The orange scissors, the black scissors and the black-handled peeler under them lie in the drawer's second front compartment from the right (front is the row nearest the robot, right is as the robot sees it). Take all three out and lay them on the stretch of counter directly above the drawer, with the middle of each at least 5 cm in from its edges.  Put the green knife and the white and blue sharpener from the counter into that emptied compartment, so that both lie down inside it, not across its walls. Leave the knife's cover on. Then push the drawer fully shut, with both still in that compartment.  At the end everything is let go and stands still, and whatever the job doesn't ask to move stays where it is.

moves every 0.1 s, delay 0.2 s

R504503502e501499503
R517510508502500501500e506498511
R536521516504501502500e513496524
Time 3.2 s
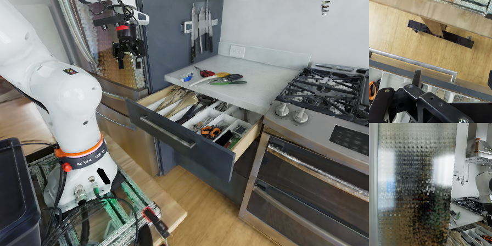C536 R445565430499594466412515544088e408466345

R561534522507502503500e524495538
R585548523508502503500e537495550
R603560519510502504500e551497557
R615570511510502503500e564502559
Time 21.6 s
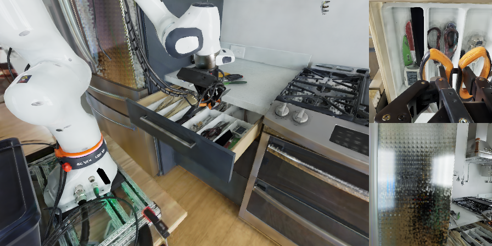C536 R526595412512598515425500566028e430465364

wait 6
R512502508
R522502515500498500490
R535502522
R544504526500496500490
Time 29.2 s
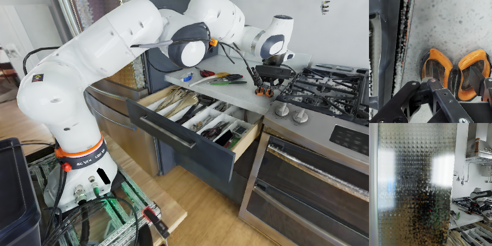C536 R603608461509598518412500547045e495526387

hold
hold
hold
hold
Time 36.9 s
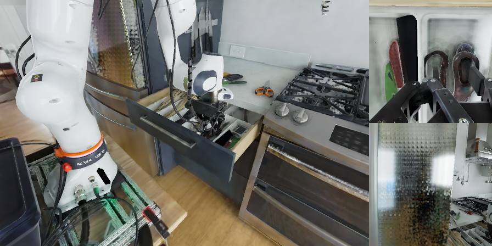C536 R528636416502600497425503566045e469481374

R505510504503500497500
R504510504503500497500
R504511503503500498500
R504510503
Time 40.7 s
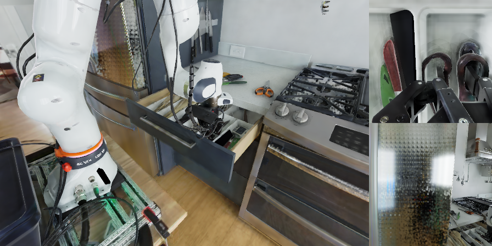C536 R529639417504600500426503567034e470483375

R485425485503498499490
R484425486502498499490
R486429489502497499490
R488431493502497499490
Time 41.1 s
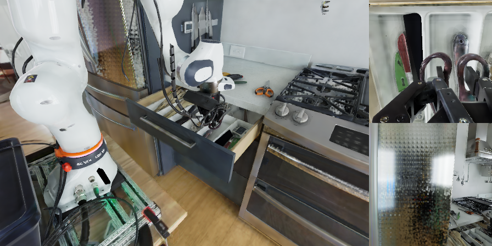C536 R528619414506600506427501568034e456473368

R491444496501497499490
R493455498501498500490
R494473499
R495486500
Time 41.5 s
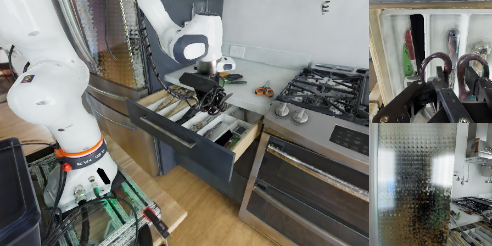C536 R526600412509599509427501568034e438466364

R497495501
R498498502
R499499503
R500498503
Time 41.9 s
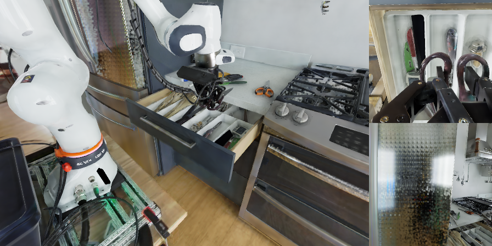C536 R525596412510599509427501568034e432465363

R500498504
R502497504
R503497503
R503498502
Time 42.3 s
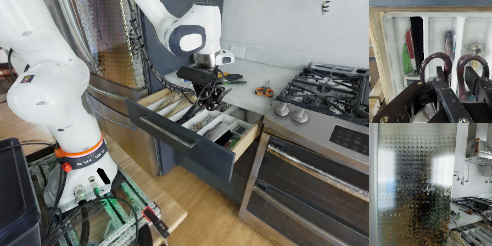C536 R524596412508599509426500567034e432465363

R502499501
hold
hold
hold
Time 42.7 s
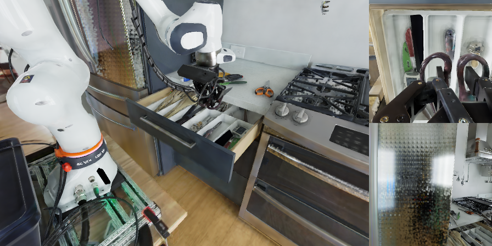C536 R525595412508599509426500567034e432465363

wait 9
R509501510500501499490
R517502518500502499490
R527503528500504499490
R534505532500505499490
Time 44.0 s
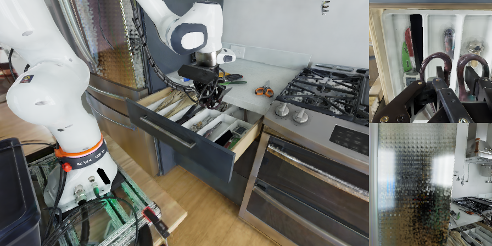C536 R526595413508599509426499567034e433465364

R538506535499506499490
R530507525499505500490
R530507526499505500490
R530506527498505500490
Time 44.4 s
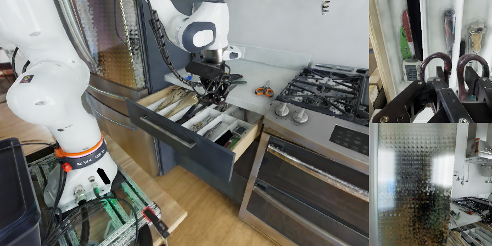C536 R534595422509599510428499570034e442467366

R533505532498505500490
R526505527498504500490
R527506529498504500490
R529507529498505500490
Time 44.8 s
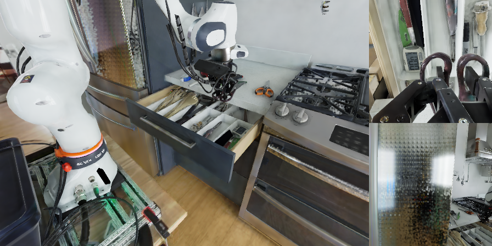C536 R542595430509599511432499573034e451470368

R534506533498506499490
R528506526497504499490
R530507526497504499490
R532508528497505499490
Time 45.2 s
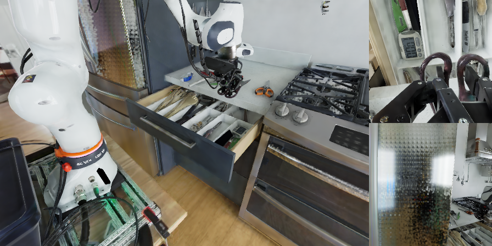C536 R550596439509599511435498576034e460475370

R535508532497506499490
R529508525497505499490
R527514524497504499490
R525518521496503499490
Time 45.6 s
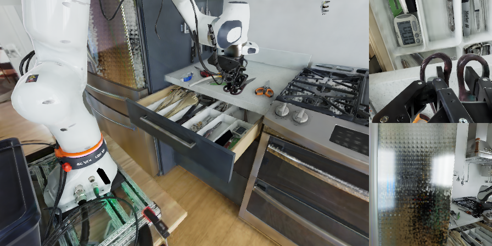C536 R558596447510599511438497579034e467480374

R524519520496503498490
R522519519496502498490
R519517516496502498490
R514512510496502498490
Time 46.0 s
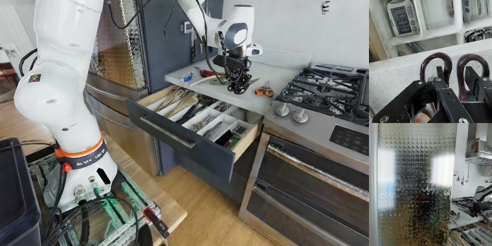C536 R564600454510599511441497580034e473486377

R511511507496501498490
R509511505496501498490
R507512504496501498490
R506513504496500498490
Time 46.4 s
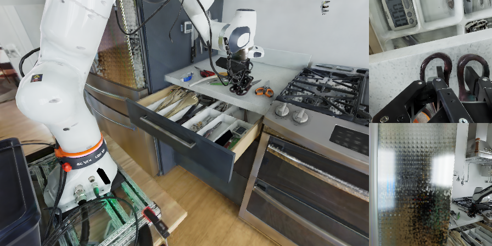C536 R567603457509599511442496581034e477490380

R506513504496500498490
R506513504496500498490
R506511503496500497490
R505509502496500497490
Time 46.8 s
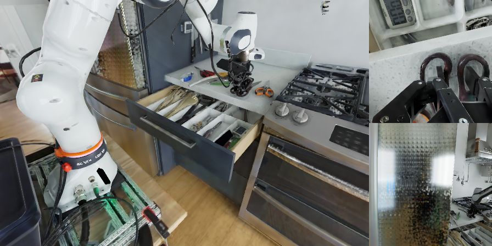C536 R568605458509599512442496581034e479492381

R504506501496500497490
R503505500496501497490
R503504500496501497490
R502504500496500497490
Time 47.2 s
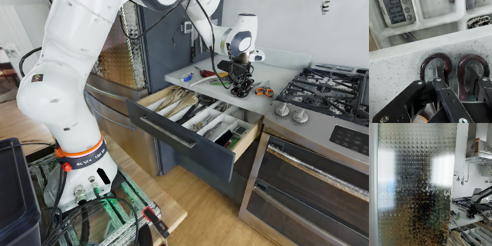C536 R569607459509599512442496581034e480494382

R501504501497500498490
R500503501
hold
R501501498
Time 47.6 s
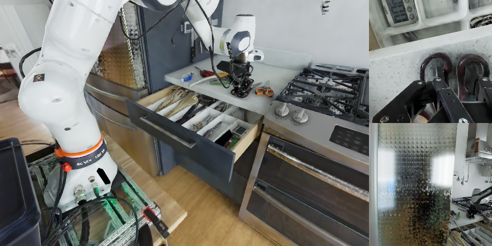C536 R570607459511599509442499581034e479494383

R501501498
hold
hold
hold
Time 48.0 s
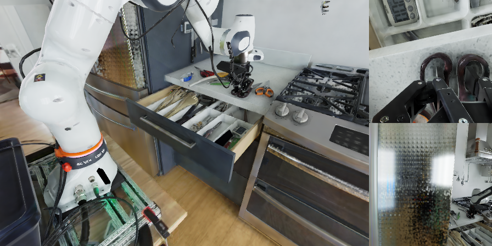C536 R570607459512599508442500581034e479494383

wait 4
R499501500500500500514
R499501500500500500510
R499501500500500500510
hold
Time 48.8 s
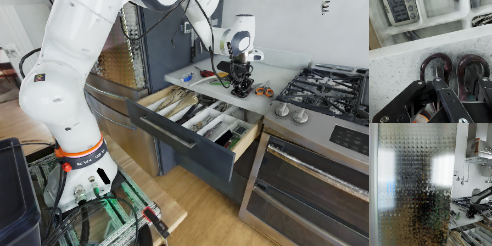C536 R570607459512599508442500582037e479494383

hold
R500498500
R500498500
R500498500
R500498500
R500498500
R500498500
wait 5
R497489499
R495479498
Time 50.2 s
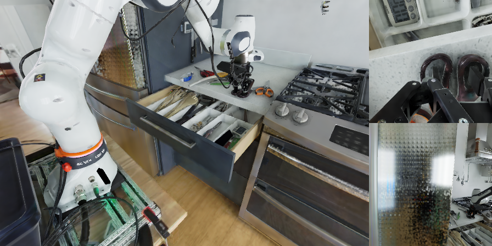C536 R570608459512599508442500581044e479494383

R484476488499499503500
R472478477498497505500
R471486477498497505500
R465494472499496507500
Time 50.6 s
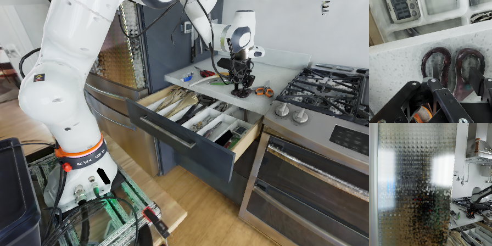C536 R570603458512599508442501581044e478492382

R459501469499495508500
R454505465500495509500
R463503473500496508500
R463506473500496507500
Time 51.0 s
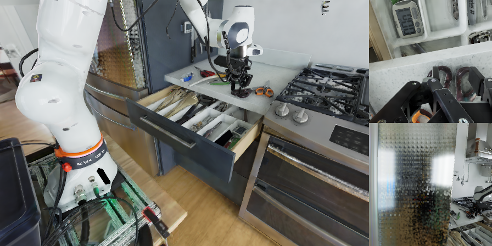C536 R563601451508600506440500580044e474487378

R462509473500495508500
R458514470500494508500
R467510477501496507500
R468513477501496506500
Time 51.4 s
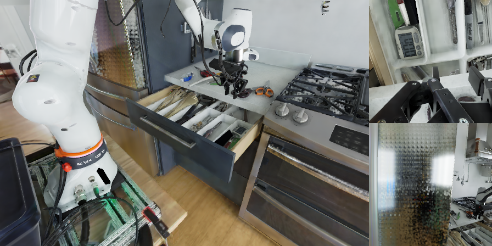C536 R554603443502600504437498577044e470482375

R468517478502496506500
R466522476502495507500
R474517483503496505500
R475518483503496505500
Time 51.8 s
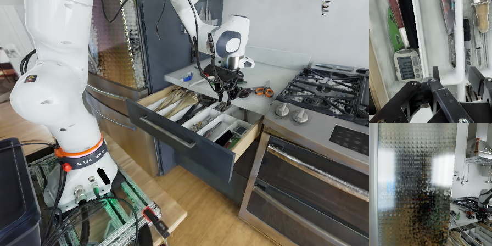C536 R545609436495600502434495575044e468480373

R474520482502496505500
R470523478502496506500
R477517485503497504500
R478516485503497504500
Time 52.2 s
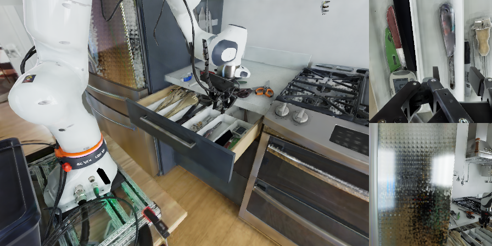C536 R538615429489599500431492572044e468480371

R480515487503497504500
R480515487503497504500
R482514489503498503500
R485512492503498503500
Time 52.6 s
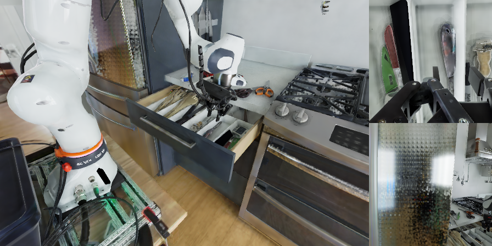C536 R532621423484599498429490570044e469480370

R489508496504499502500
R492507498504499501500
R493507499504500501500
R493507499504500501500
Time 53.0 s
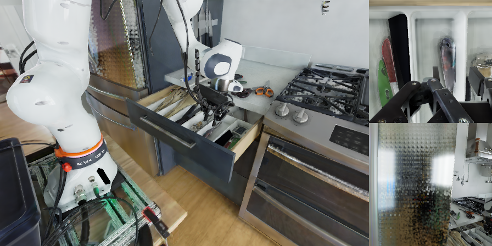C536 R528624420481598497428488569044e469480370

R493507498504500502500
R493507498504499502500
R493507498503499502500
R495506500503500501500
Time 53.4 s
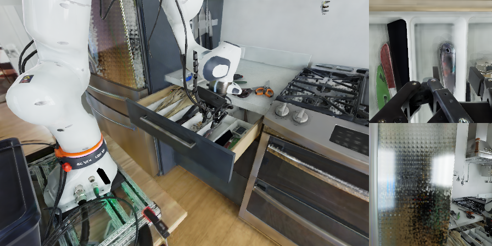C536 R526626418480598497428488568044e469480369

R496505502504500501500
R498504503504500501500
R499503504504500500500
R499503504504501500500
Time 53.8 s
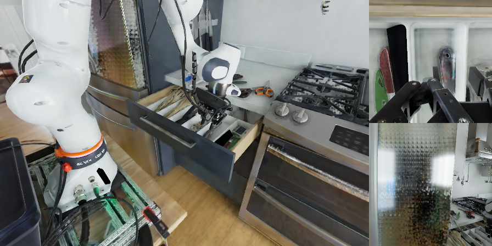C536 R525627417479598497427487567044e469480369

R499503504504501500500
R499503503
R500502502
hold
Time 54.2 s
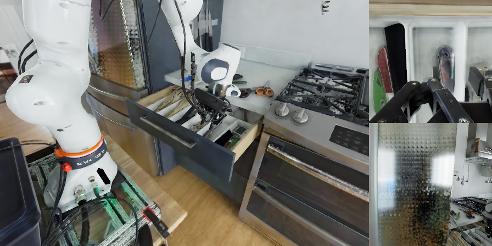C536 R524627417479598499428486567044e469480369

hold
hold
hold
hold
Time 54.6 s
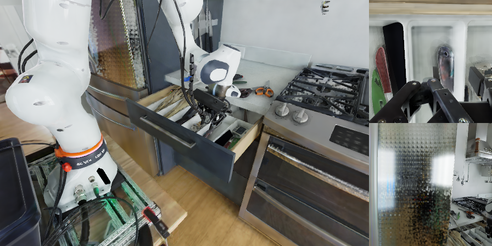C536 R524628418479598500428485567044e469480369

hold
R493504493500500500460
R486508486500500500460
R477514477499500500460
R471517471499500500469
R478511477499500500479
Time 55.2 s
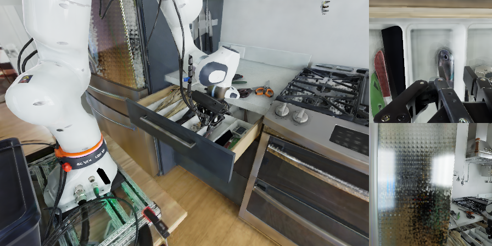C536 R522630416479598501428484567025e469480368

R484512482499499499489
R491513488
R495519492
R497525494
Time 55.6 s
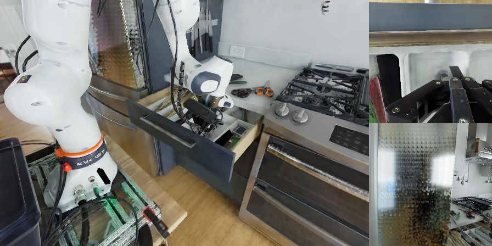C536 R516635411478598501428483568000e470480367

R500528495
R501529497
R502521497
R504513498
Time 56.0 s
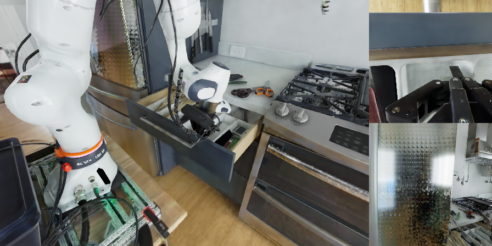C536 R514641410478598502429483568000e473483368

R506506499
R508502499497499499500
R510502501497499499500
R511502505
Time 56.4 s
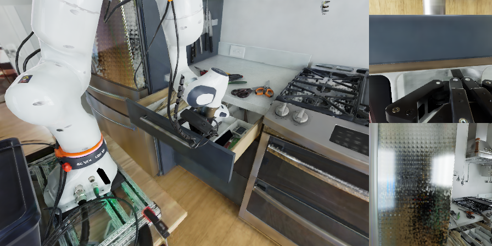C536 R513645410478598502428482567000e476485369

R510502507
R510502508
R511502506
R512502504
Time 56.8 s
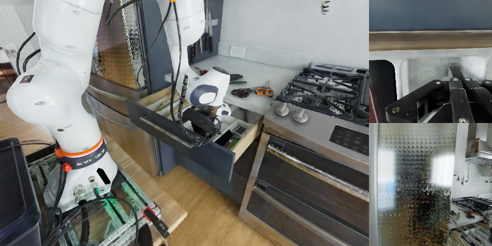C536 R516645412480598502427484567000e477486370

R513501503
R514501503
R515501502
R516501501
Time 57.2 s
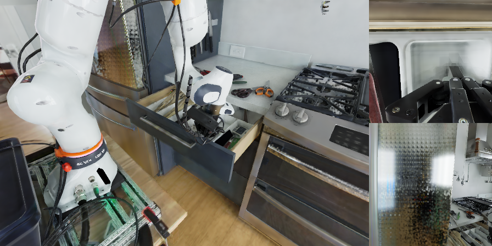C536 R520645414481598502427484567000e478488370

R518501499495500499500
R523501500493499495500
R525501502491498492500
R525500504489498490500
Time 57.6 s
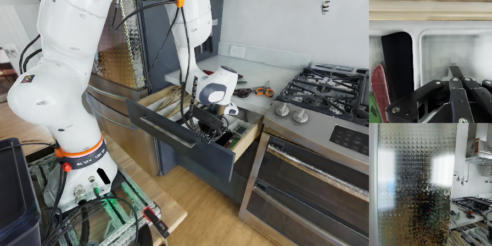C536 R525646413481598500427486567000e479489371

R519500506492499492500
R513500506495500495500
R504495501
R497490494500501499500
